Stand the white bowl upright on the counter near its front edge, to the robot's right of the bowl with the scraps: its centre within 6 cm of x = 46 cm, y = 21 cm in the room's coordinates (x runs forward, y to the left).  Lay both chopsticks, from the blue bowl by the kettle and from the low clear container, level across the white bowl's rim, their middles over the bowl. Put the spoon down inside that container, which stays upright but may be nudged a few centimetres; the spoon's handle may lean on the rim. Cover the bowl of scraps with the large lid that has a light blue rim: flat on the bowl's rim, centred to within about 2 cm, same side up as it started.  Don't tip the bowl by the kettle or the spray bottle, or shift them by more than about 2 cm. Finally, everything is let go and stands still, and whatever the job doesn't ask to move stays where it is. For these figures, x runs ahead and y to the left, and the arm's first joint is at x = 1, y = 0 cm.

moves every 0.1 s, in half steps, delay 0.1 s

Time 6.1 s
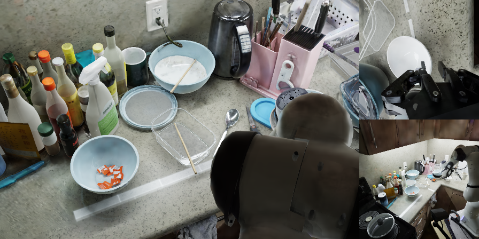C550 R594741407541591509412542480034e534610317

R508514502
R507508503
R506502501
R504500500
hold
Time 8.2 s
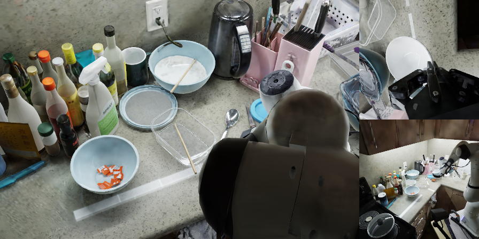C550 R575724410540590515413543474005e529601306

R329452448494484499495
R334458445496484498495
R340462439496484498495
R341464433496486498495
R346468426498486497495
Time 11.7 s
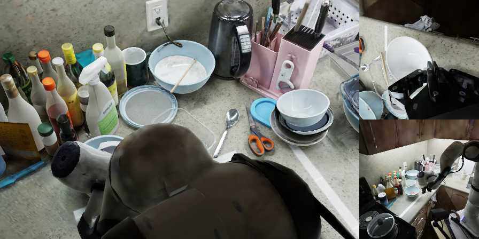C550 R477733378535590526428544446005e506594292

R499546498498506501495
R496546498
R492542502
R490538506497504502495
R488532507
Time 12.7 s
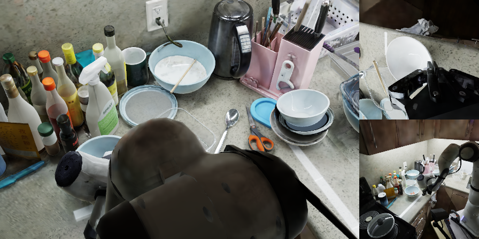C550 R479741376537590524426544449005e504597297

R487516510
R489516509
R489516509
R491514508
R493512504
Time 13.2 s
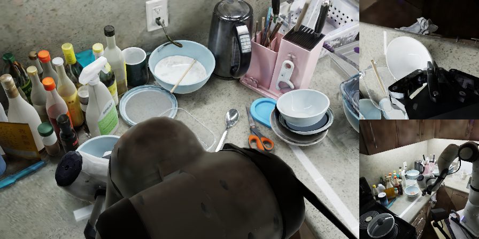C550 R478742377536590524426543448005e504597298

R495506503
hold
hold
hold
hold
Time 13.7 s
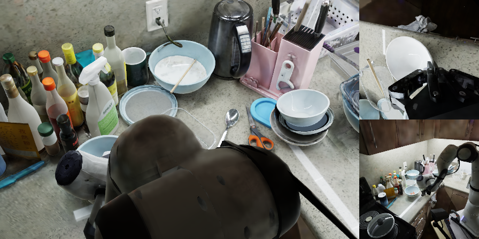C550 R477743378536590523426543448005e503598300

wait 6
R502498496500500500525
R502498496500500500525
R502498496500500500523
R502498496500500500514
R494466494499502503505
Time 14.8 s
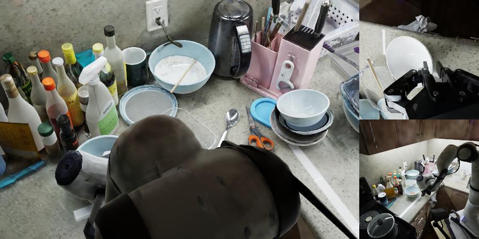C550 R477743378536590523426543448030e504597299

R486434492499504506500
R506418532492512514500
R531416570488518522500
R565438613483522527500
R585464642482524528500
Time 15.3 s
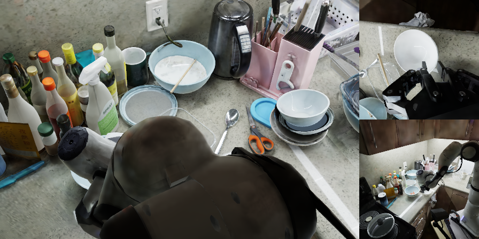C550 R478730386527594519417533455029e507596296

R591488655480526529500
R582504661478526532500
R572518662476524534500
R567524666477524535500
R550544643479518531500
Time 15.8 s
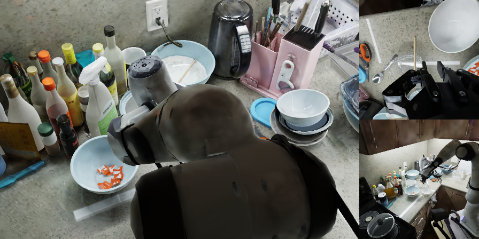C550 R497724414511599508406513470029e514601307

R536562619482514528500
R511558575485508518500
R492544545488502515500
R483526522490498511500
R483512510492498510500
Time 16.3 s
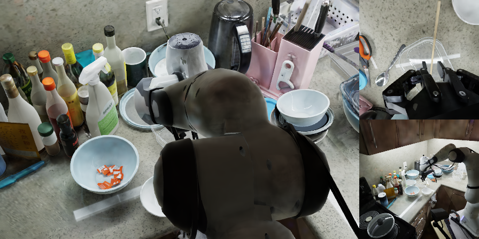C550 R503731428503600503403504477029e517612320

R489506505493498507500
R491508501493498507500
R495510503494498506500
R499510503496498505500
R501508502
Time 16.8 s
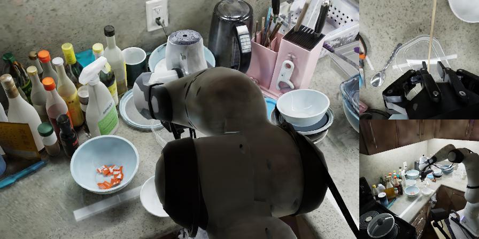C550 R501731429500600500403500476029e518613322

R500504500
hold
hold
R499496498
hold
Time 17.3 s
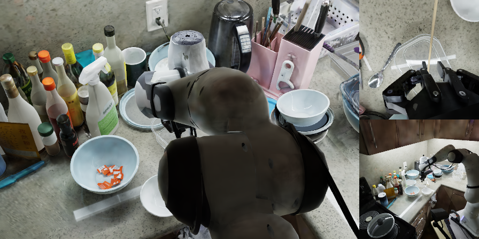C550 R501732429499600500403499475029e519614323

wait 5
R501518494500502500494
R500534493500502500494
R500536493
R500544496
R500544500
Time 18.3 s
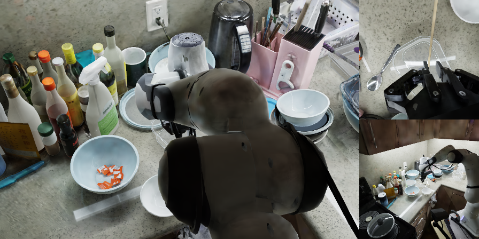C550 R501735428499600498403499475023e519615324

R500544504
R500540507506502499500
R501536509506502499500
R501534509506502499500
R501528509506502499500
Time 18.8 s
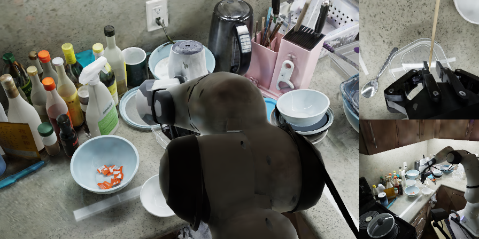C550 R501740427499600497403498475023e519617325

R501528509508502498500
R501528509508502498500
R502524508507502496500
R502520508505502497500
R502516508507502496500
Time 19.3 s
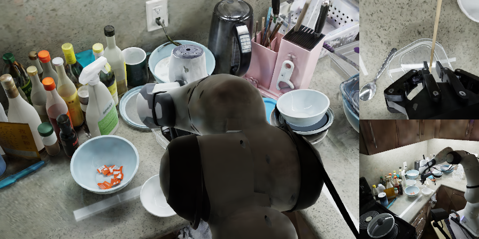C550 R501742427498600497403498476023e519618326

R501514509507502496500
R501512509507502496500
R501512509507502496500
R501512506505502497500
R502510503
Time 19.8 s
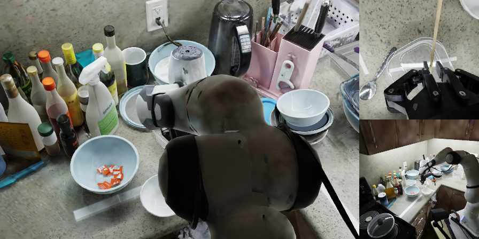C550 R500744428499600499403499476023e518619326

R503506501
hold
hold
hold
hold
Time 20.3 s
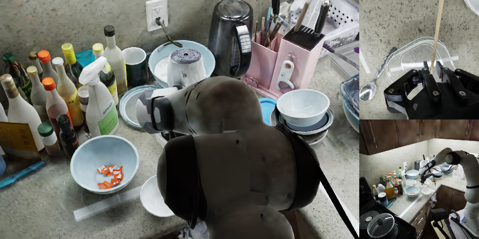C550 R501745428500600500403500476023e518619327

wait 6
R501498497500500500477
R501498497500500500477
R501498497500500500480
R501498497500500500489
R501498497500500500494
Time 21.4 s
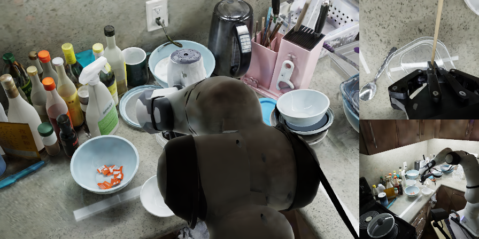C550 R501745428500600500403500476005e518618326

R501498497500500500495
R504470483507500503495
R505442471514500503495
R496418432522500505495
R483404396528502507495
R455426358529502508495
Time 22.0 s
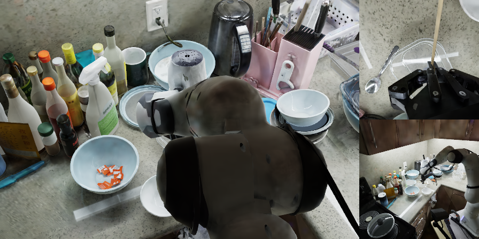C550 R501736425499599510403502476005e518611318

R435452333527504509495
R425476325522504510495
R425490328520504509495
R437492356517504508495
R448490382515502509495
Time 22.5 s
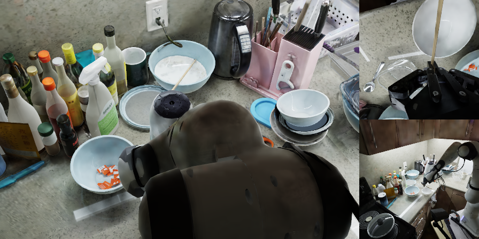C550 R487732398494597525403500477005e515596299

R471488426510502505495
R487488463505502504495
R496488490
R498490504
R495492508
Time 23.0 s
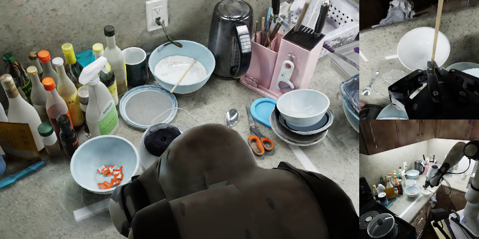C550 R483731388492595529403499477005e513593291

R494494506
R496494505
R497496507
R500498504
R503500505
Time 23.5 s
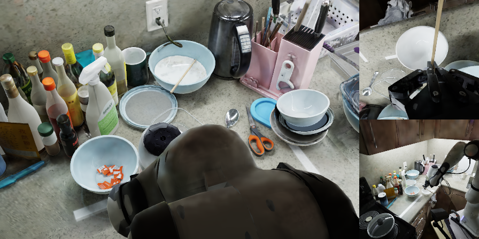C550 R483730388491595529402498479005e513593291

R503500505
R500500504
R498500504
hold
hold
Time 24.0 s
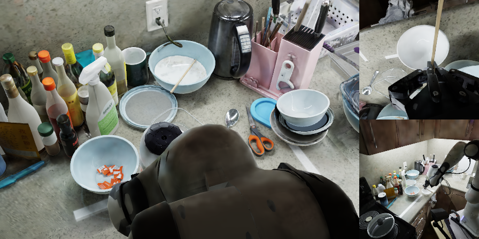C550 R483730388491595530402498478005e513593291

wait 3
R502518499
R501530497
R501538497
R502538499503500501495
R500536500
R496532498
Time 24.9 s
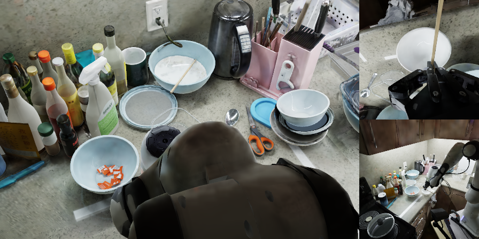C550 R484734388491595529403498477005e513594294

R495528496
R493526497
R494524499
R494520499
R494514499
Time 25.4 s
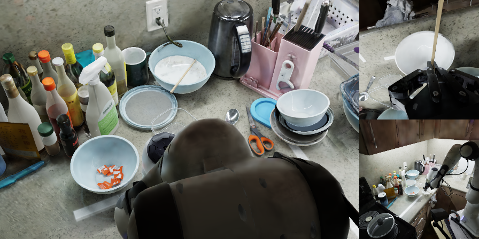C550 R483738388491595529403498477005e513595297

R496508500
R496506500
R496504500
R496504500
R497504499
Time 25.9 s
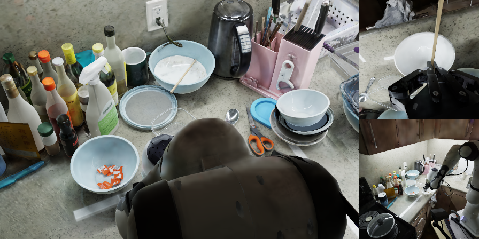C550 R483739388491595530403498477005e512596298

R497504499
hold
hold
hold
hold
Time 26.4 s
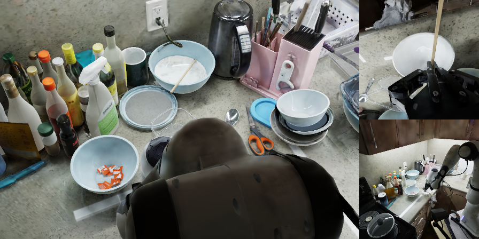C550 R483740388491595530403498478005e512596299

hold
R502500499500500500519
R502500499500500500519
R502500499500500500517
R502500499500500500508
R497472511
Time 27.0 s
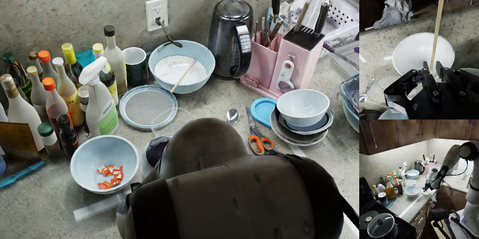C550 R483740388491595530403498478024e512596298

R494444525500504500500
R498422562496512500500
R506408590491518501500
R514414623488524500500
R519430641486528499500
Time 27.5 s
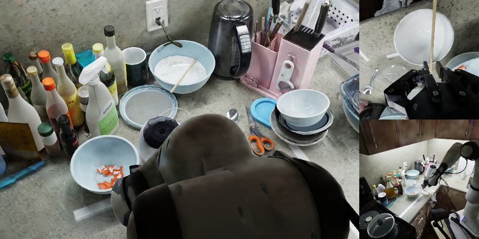C550 R483728400493595531401497486023e513596298

R520448650484530501500
R519464660482534502500
R517474665481534500500
R515478669481534500500
R510478672481534500500
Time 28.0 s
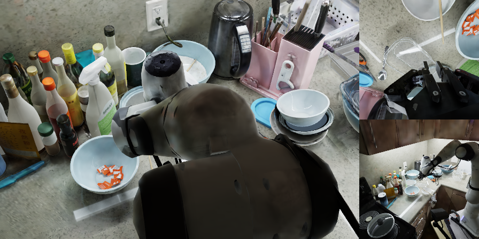C550 R489717427500597525400498506023e513603308

R508476673481534500500
R506480675482534502500
R503484665485530502500
R496490634489522505500
R490494626494518506500
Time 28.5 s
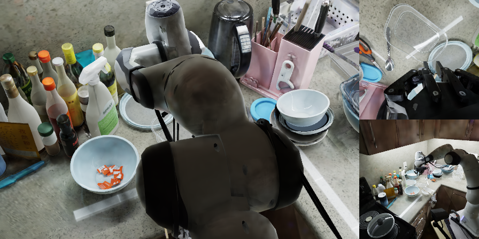C550 R494715452506599515403502526023e511620326

R488498611494516506500
R486508572494512506500
R484510550497506507500
R483502529497504507500
R486496511495502508500
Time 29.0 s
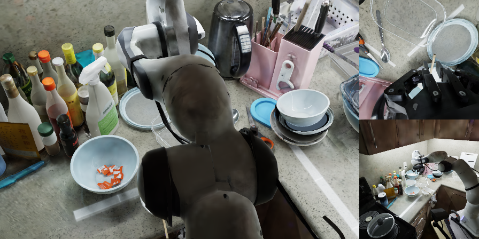C550 R494716466507599515405502532023e509638337

R487492501495502508500
R489494497494500506500
R491494496496500505500
R494496499
hold
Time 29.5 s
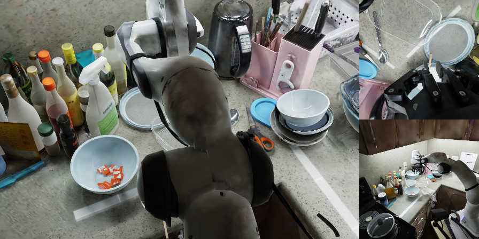C550 R493715466505599513406500534023e508642338

hold
hold
hold
hold
hold
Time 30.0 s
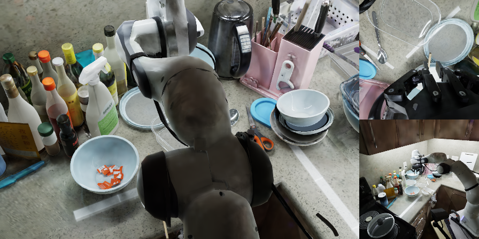C550 R493715466505599513406500533023e508643339

hold
R502518503
R501532506
R501544509502500499500
R501544513
R499538517507500500500
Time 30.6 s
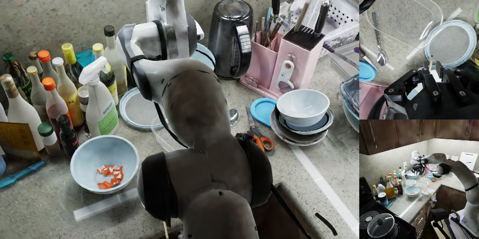C550 R493720465505599511406501533023e508645339

R498528520507500500500
R498522520507500500500
R497520518507500500500
R497514518507500500500
R497516518507500500500
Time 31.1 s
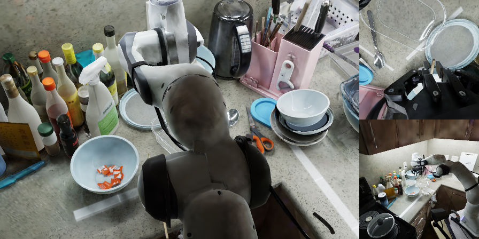C550 R493725466505599512406501533023e508647340

R499516517506500499500
R499514517506500499500
R499510517507500500500
R499504517507500500500
R498502515507500500500
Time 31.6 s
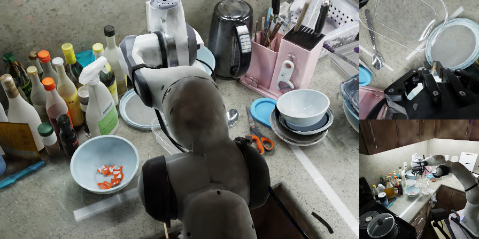C550 R493727467505599512406501533023e508648340

R498500515506500499500
R497502514
R498502513
R500502507
R501502506
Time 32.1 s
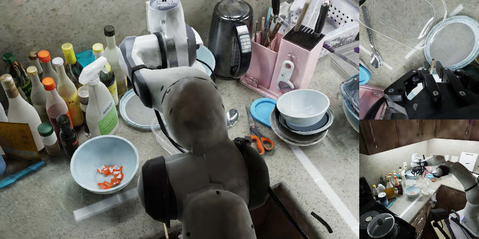C550 R493727468505599514405500532023e508649340

hold
hold
hold
hold
hold
